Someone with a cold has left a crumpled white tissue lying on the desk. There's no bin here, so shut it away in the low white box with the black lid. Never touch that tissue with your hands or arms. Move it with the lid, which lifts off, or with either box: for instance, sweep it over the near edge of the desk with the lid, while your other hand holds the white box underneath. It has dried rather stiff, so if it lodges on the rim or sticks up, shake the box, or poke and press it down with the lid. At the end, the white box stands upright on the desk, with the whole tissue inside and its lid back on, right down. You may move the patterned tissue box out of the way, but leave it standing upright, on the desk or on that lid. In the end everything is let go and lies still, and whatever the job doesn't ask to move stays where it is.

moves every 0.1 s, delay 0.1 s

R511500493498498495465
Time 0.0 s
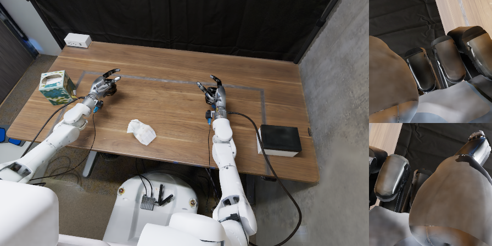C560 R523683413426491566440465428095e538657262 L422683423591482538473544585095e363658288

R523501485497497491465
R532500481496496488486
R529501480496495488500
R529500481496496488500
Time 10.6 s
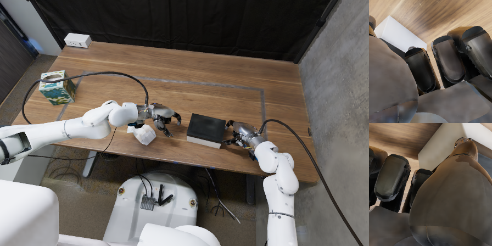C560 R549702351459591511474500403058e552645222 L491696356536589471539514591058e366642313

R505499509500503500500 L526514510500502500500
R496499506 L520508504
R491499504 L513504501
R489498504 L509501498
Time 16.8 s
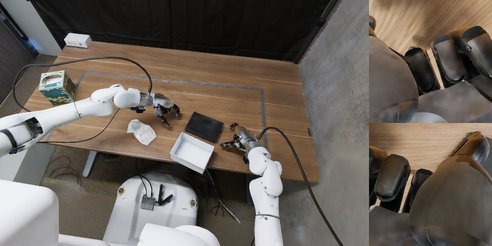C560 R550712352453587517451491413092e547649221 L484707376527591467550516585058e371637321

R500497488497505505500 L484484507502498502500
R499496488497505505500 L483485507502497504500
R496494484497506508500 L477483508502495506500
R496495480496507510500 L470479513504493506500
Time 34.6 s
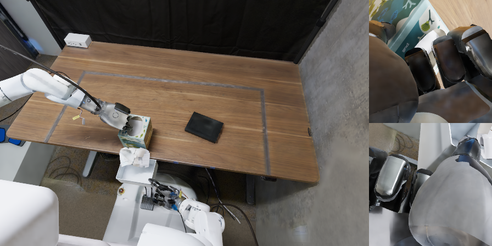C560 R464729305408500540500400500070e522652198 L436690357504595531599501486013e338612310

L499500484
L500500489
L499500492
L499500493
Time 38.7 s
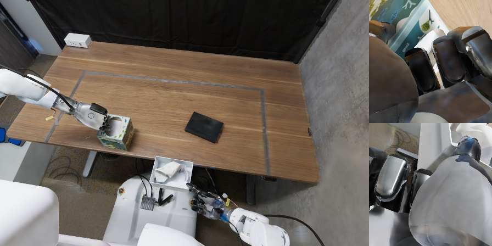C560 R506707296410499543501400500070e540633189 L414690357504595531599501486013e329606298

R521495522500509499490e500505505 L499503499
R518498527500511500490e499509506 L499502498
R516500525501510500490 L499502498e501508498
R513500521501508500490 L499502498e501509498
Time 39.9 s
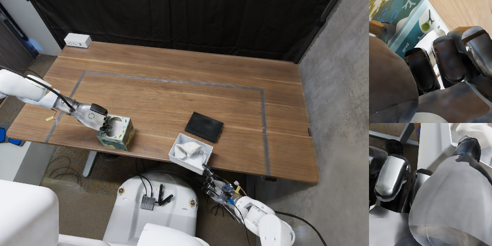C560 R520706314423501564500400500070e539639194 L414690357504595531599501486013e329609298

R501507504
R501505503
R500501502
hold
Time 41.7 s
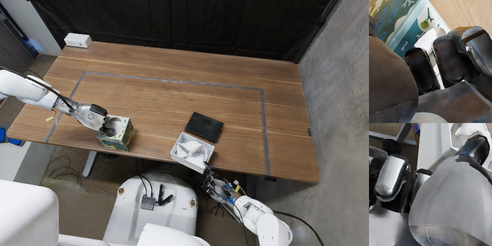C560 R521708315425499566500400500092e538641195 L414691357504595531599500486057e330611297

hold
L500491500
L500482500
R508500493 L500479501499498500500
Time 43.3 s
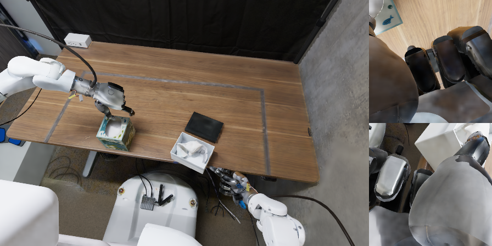C560 R533703312414527542460412475092e548626191 L437677363505600502596495528057e339617309

R507495511504494492500 L520508507495493499500
R510496515505492489500 L526509509493490499500
R508495514505494491500 L524508505494493499500
R508497516504494491500 L522510506495493499500
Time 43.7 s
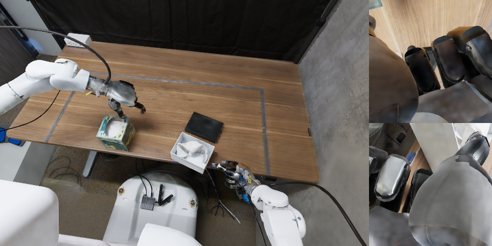C560 R536701317414537536451420465092e553624195 L447679366507600494592496540057e344622312

R510499519505492489500 L527512510494491499500
R509497518505493491500 L524510506494493499500
R509500518504494491500 L523513505494493499500
R511503521504493489500 L526515510493490498500e521518504
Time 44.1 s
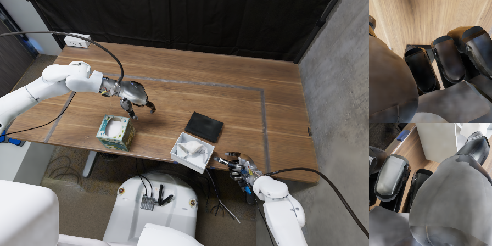C560 R539700324417546530445430455092e557623200 L457683369510599488587498549057e351627316

R510500520504494491500 L523513506494492498500
R510502520504494491500 L521515506494492499500
R511505523505492489500 L525517510494491499500
R509503520504493491500 L523516505494493499500
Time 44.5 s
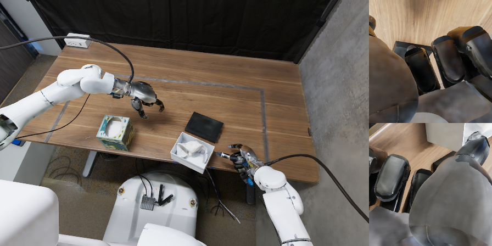C560 R543701332421556525440441446092e561622206 L467688372514597481581500559057e358633317

R509505519504494491500 L521518504494492499500
R511507522505493488500 L524521507493490499500
R508504520504494491500 L522518504494493499500
R507505519504493491500 L520520503494493499500
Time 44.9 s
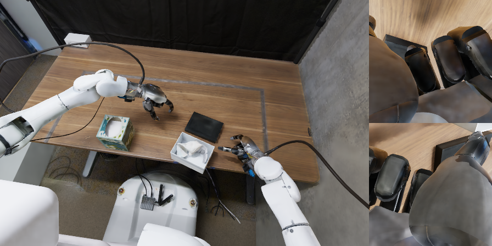C560 R547703340428566521439454436092e565622214 L477695374518595475573504568057e367637318

R509508521505492488500 L522523505493490498500
R508506517504494491500 L519520502494492499500
R506507514504494492500 L515520500494493500500
R506507514504494490500 L515519501495493499500
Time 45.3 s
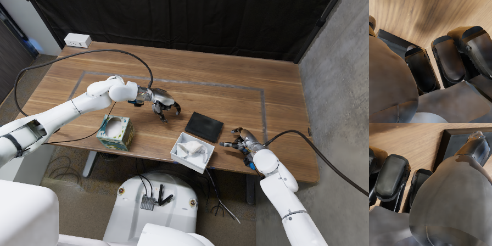C560 R549705347436574519440466427092e568621221 L485702376523592469566508575057e375641318

R505506514504494491500 L515519499495493499500
R502504508502496495500e498509505 L508514498496496500500
R503505508502496494500e497510504 L506511499497497499500
R503505510503495492500 L506511499497496499500
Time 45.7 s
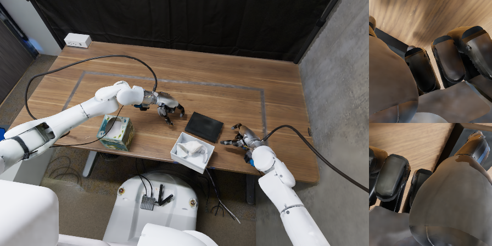C560 R551707351443580518443476422092e568622225 L490707376527590466560512579057e380644318

R503503511504494492500 L506511497497496500500
R502503507503496494500 L504508497498498500500
R502504505503496494500e497507502 L502504499
R501504506503495492500e497508502 L500502500
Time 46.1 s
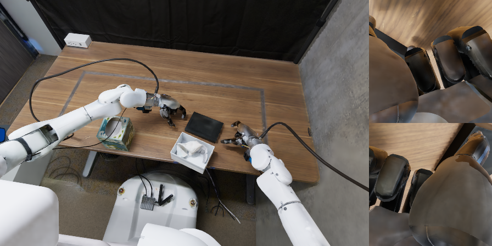C560 R552709354450585518447486417092e568623227 L492710376529589465557514581057e382645317

R500504507504495492500
R500503506503496494500
R499504503503495494500
R500503503503495492500
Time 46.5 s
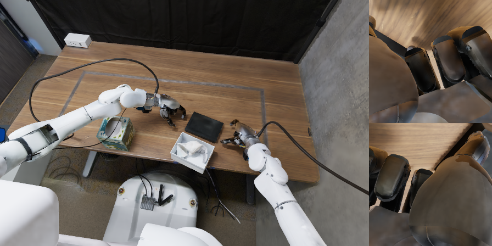C560 R551710356458589519452495413092e568625228 L492710376529589465557514581057e382645317

R500502501502497495500
Re497505498
Re497505498
hold
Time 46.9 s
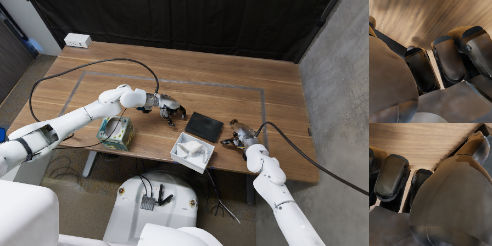C560 R551712356462591519455500411092e568626228 L492711376529589465557514581057e382645317

R501498502
R501498502
hold
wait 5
R497508501500500500466 L504507498
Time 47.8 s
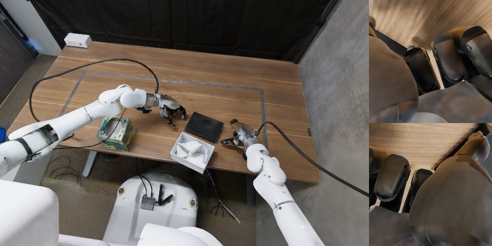C560 R551711357462591519455500411092e567626228 L492711376529589465557514581057e382645317

R493516503500500500466 L507514496
R489518503499500500485 L510515494
R487515504 L511513494500499500500
R487507505 L512506495
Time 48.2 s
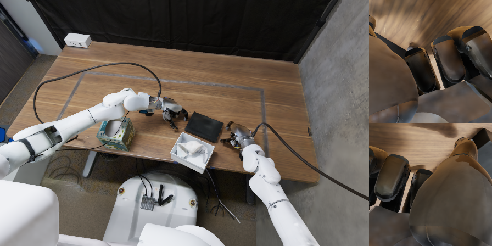C560 R549716358462591519454500411058e566629230 L496715374529589465557513581057e385646316

R488503505 L510503494
R488500505 L509500496
R486499505 L511499494
R486497503 L509497492
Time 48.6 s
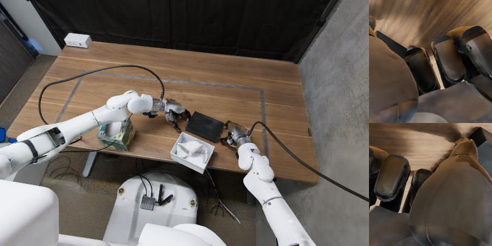C560 R547717360464591519453500412058e565632232 L499716374530589466555513582057e387647316

R487494501 L508496491
R488486501501498502500 L508487490
R489478501502498502500 L508479490499503499500
R490466503502498501500 L509466491499503498500
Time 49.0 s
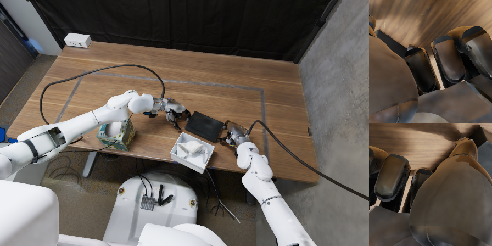C560 R546715360464591518453499412058e566631231 L498715374528590466554514583057e387647316

R491459503 L510458492500502498500
R491454504 L510453493500502497500
R491454503502498501500 L510451492500503497500
R490458503502498501500e501494491 L509455492500503498500
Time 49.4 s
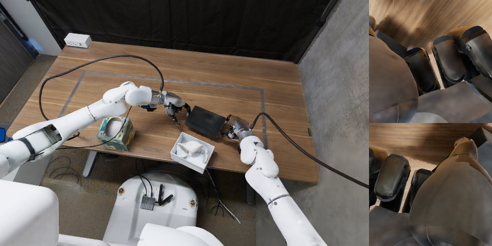C560 R546702360464591518453499412058e568625229 L498701374529589465554515583057e384645317

R491462503e499498491 L510459492501503498500
R491476502 L509474491500503498500
R491487502 L509486491500502497500
R490496500 L508494489499502498500
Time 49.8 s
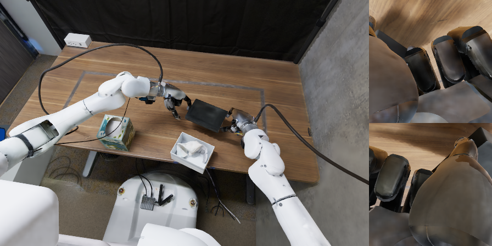C560 R546691361464591519453500412058e568623227 L499691375529590466554514583057e383643319

R490496500 L508495489499503498500
R490496501 L508495490499503498500
R490496501 L508495490500503498500
R490496501 L508495490
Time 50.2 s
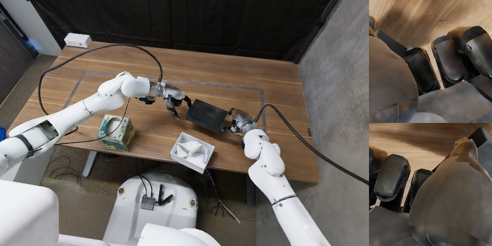C560 R546691360464591519453499412058e568623226 L499691374529589466554514583057e383643319

R490496501 L508495490
R487495488503498502500 L503492478501503499500
R484493475505499502500 L499490467503503499500
R481494466506499502500 L497489457504504499500
R480493464506499501500 L497488455505504500500
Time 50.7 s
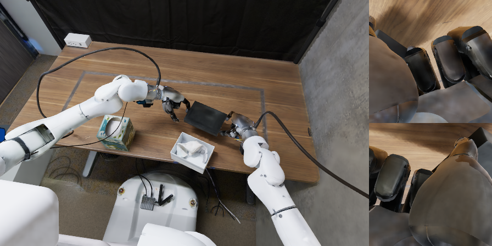C560 R544691354463590523452503412058e566624219 L497689369529590469555511583057e379645316

R484494476504499501500 L500491466503503500500
R484494476504498501500 L500491466503503499500
R481491472506498501500 L497491461504503499500
R483495476503499502500 L499493466502504499500
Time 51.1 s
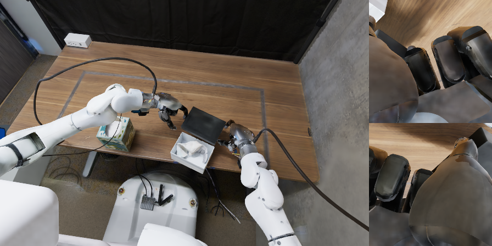C560 R541689343463588529451508413058e560623206 L494686358527593474555507583057e373647312

R483495476503499502500 L499492465502504499500
R481490472506498501500 L496491461504503500500
R482494477504498502500 L498494465502503500500
R482494476504498502500 L499493465502503499500
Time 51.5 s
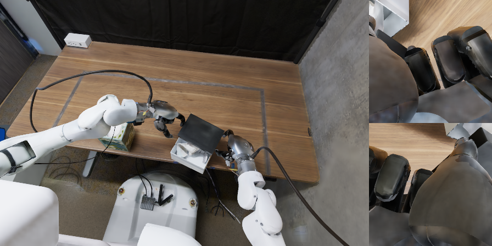C560 R538689332463587533450511414058e554620193 L491684348526594479557503582057e368649307

R480490473506498501500 L496491462504503500500
R482495477504498502500 L498494465502503500500
R482496478503499502500 L498495467502503499500
R481495476505498501500 L496496464503503499500
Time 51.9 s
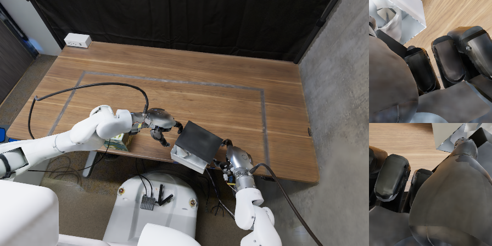C560 R536688323463585538449515415058e548616185 L489682339525595484557499582057e364650303

R481507480504498502500 L497507468501503500500
R485518490502498502500 L500518478500503500500
R486519497501498502500 L502521487
R486515501501498502500 L501521490
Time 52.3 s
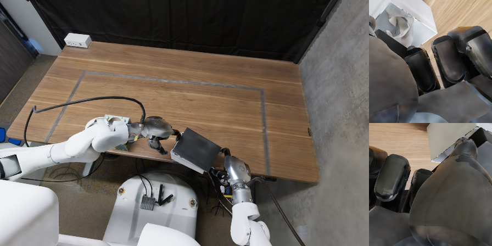C560 R534693316463584540449518416058e545614181 L487686332525596487558496581057e361651298

R487511503502497502500 L501517492
R487509503502497502500 L501515492
R483503506501498501500 L498509495
R479498509 L494504498
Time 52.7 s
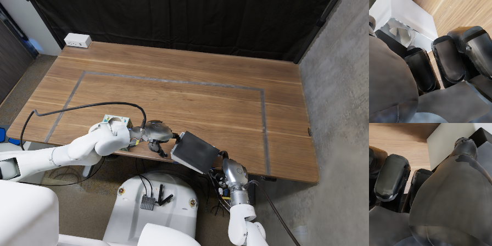C560 R533699316463584540449518416058e545617183 L486692332525596487558496581057e360652296

R478494512502497502500 L493500501
R479492513502497502500 L494498502
R484493514502498502500e499511505 L499498503
R488493516502498501500e499512506 L503498505
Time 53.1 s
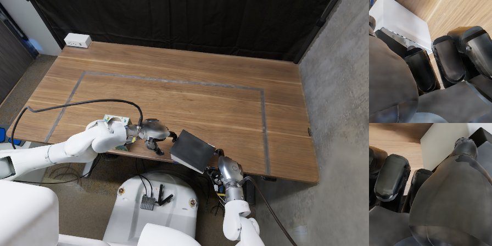C560 R529700319463584540449517416058e545620185 L483693335525596486558497581057e357650296

R491493518502498501500 L506498507
R493493518502498501500 L508498507
R491495514499498501500 L506502503495502498500
R489497511496497501500 L504506500492502498500
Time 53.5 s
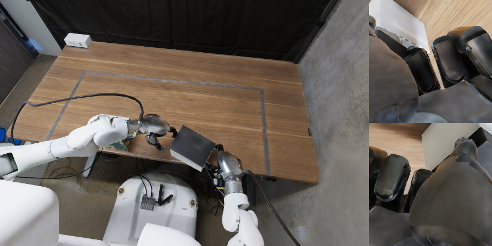C560 R530700325463584539449517416058e546624188 L483693340525596485558497581057e357649298

R488496510494497501500 L502508501492501498500
R488496511494497500500 L503507501492501498500
R488496511494498500500 L503506500491501498500
R488496510494498500500 L503506500491502498500
